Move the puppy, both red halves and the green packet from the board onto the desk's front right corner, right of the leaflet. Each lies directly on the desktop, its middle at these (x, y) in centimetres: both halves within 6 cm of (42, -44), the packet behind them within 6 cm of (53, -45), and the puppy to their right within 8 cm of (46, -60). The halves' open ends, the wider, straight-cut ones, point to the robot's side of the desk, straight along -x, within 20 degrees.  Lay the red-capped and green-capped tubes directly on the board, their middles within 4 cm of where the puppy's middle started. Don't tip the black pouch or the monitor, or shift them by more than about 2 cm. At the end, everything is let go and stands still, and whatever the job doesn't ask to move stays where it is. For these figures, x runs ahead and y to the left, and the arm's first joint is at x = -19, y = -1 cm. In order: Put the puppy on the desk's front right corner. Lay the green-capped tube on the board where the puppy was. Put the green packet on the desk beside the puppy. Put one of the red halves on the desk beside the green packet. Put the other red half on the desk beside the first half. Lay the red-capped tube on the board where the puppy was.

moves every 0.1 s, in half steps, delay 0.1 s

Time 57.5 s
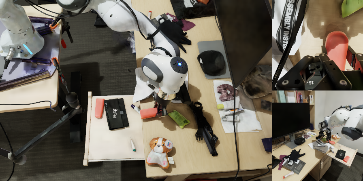C563 R522761349484598488517491402038e443657426

R515524513
R515520513
R517514514
R516510516
R516510516
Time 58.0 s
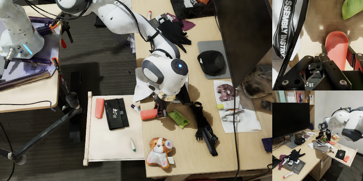C563 R522763349483598487516490402038e443659425

R516510516
R512510513
R511508509501498498515
R506504505501500498515
R503502503501500498515
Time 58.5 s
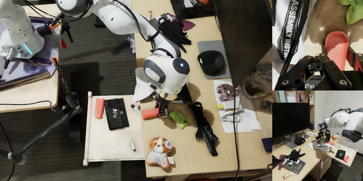C563 R524764351483598488518491402041e442661425

R502498501501500498509
hold
hold
hold
hold
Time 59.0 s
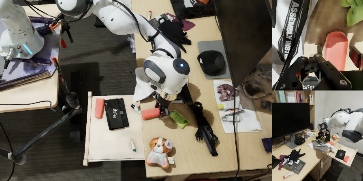C563 R524764351483598488518491402053e442661425

R496476502
R495454503
R468436507503482500500
R439426514504466501500
R408438519504456501500
R387454525504454501500
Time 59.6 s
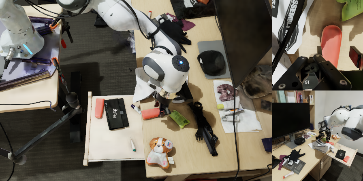C563 R523758349485598487526491404053e443655428

R395472529503464503500
R386482532503464503500
R385484531504460501500
R401484527504464501500
R397484528506462500500
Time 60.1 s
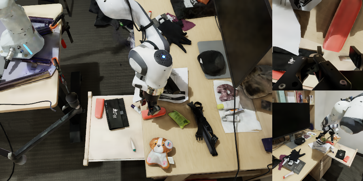C563 R508754350487598484548493413053e442641439

R395484532506458500500
R410486532507464498500
R405492535507462498500
R404496536507456498500
R419496534505462497500
